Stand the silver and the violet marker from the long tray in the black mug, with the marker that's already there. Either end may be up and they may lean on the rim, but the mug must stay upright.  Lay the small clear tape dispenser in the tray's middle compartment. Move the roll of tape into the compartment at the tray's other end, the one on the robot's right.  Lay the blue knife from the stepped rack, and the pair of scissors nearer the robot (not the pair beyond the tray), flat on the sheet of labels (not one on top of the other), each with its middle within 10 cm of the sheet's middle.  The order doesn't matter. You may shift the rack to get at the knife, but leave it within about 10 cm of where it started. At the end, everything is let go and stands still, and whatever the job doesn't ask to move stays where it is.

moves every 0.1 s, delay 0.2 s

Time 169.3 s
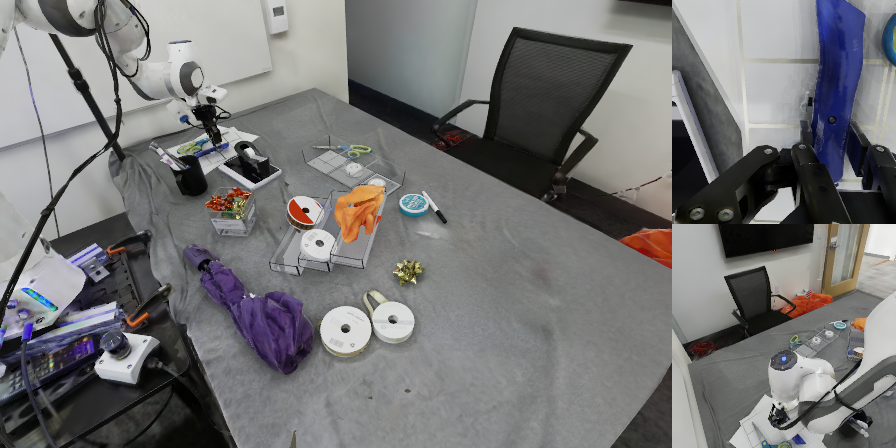C542 R385651521502600502445500584029e370518424

R500501503
R499502502
R499501502
R499500501
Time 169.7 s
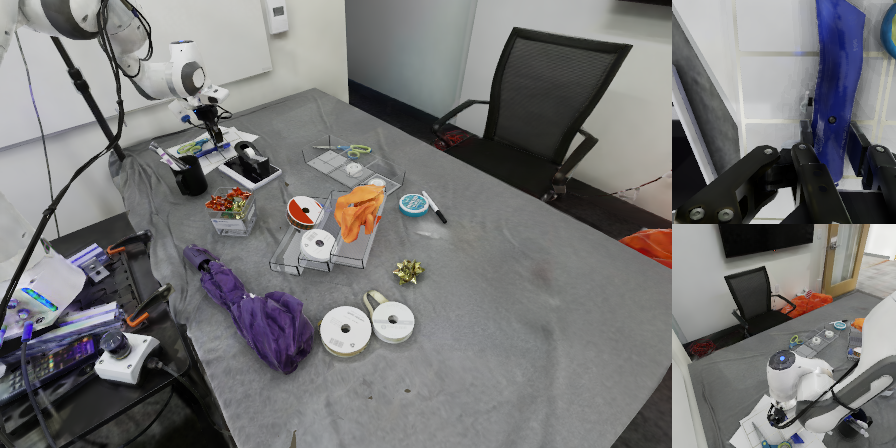C542 R385652522502600502446500584029e370520425

R499501501
hold
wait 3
R499501501499499501515
R499501501499499501515
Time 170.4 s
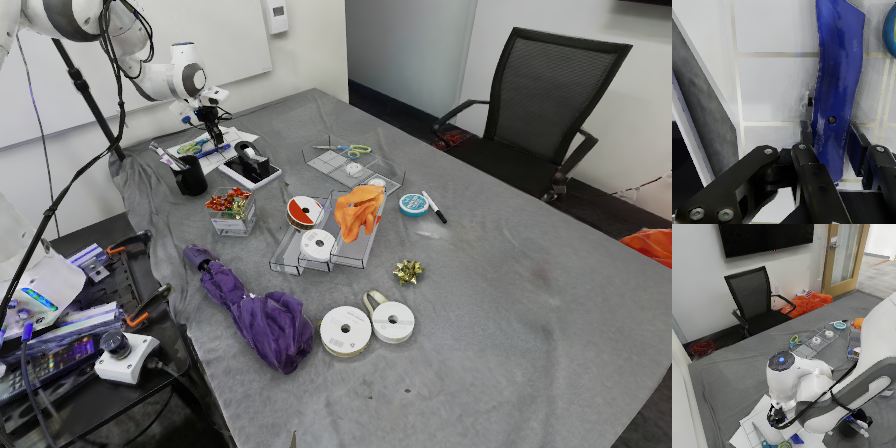C542 R385653522502600501446500584029e370521425

R499500501500499501515
R499499500500499501509
R499498500
R499497500
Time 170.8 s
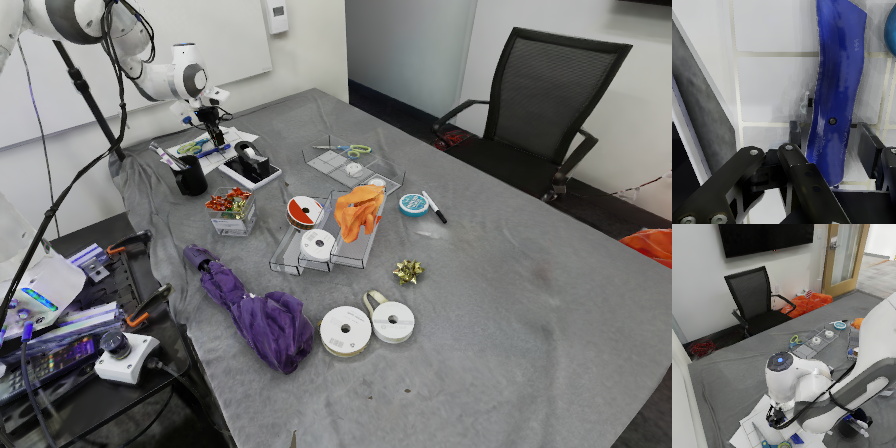C542 R385654523502600500445501584044e370522426

R499497499
R499497499
R500497499
R501497499
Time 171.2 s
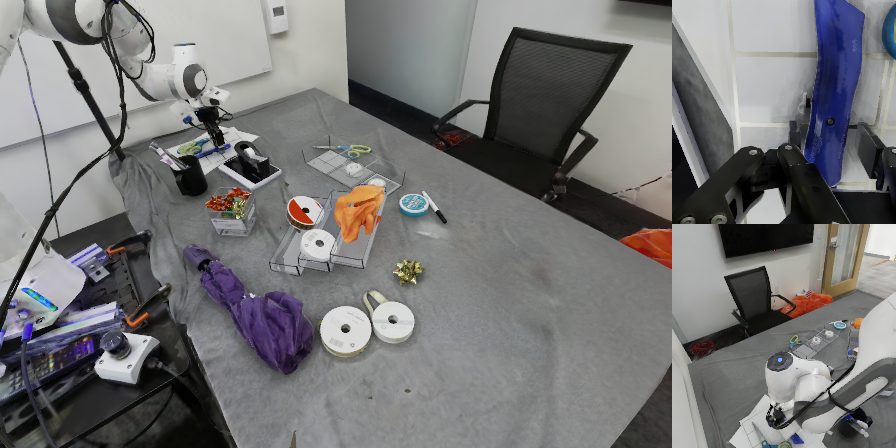C542 R385654523501600501445500583044e370522426

R501497499
R501489497
R500481495
R500465494
R499451493
R497437485
R495430477
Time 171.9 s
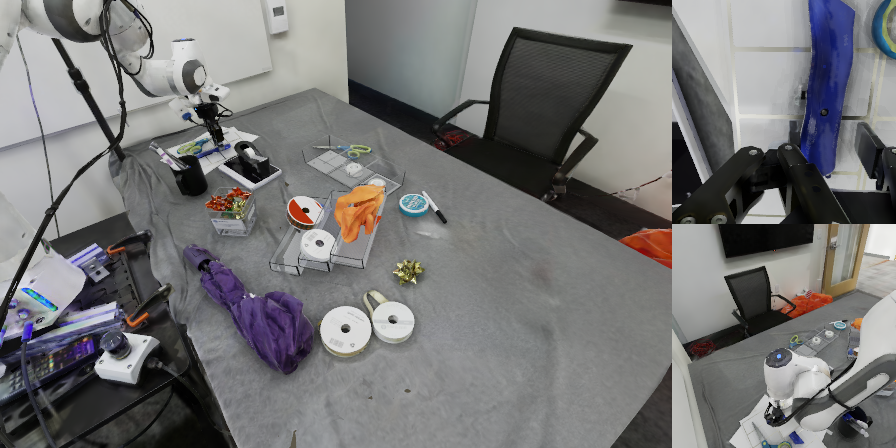C542 R385649524501600501445500584044e370519425

R493427467
R492428461
R493440461
R494453463
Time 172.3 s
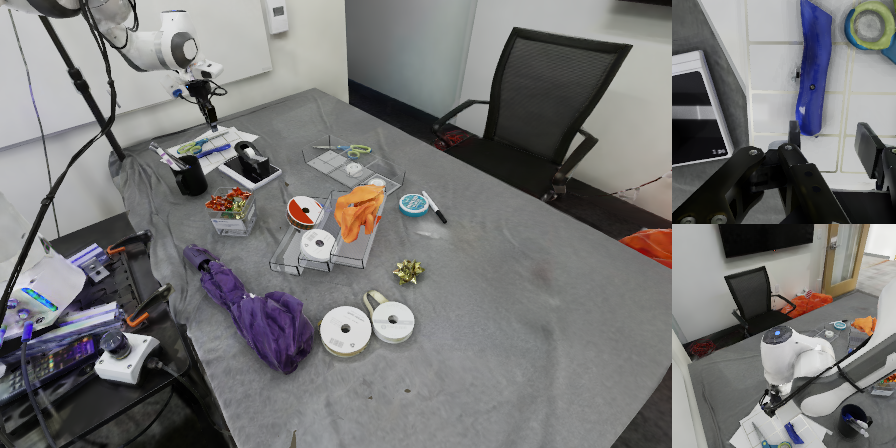C542 R384630523500600501445499584044e369508419

R496473470
R497488477
R498497483
R499501487
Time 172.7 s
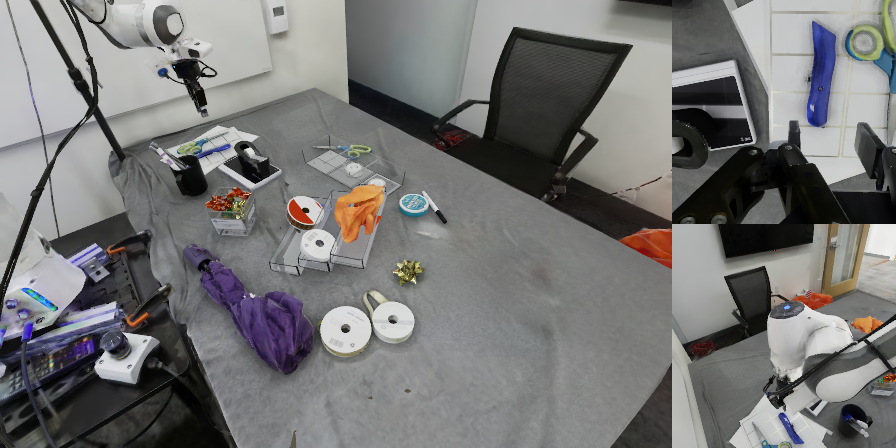C542 R383616517501600501445500583044e366497411

R500500491
R500498496
R500497500
R500498503
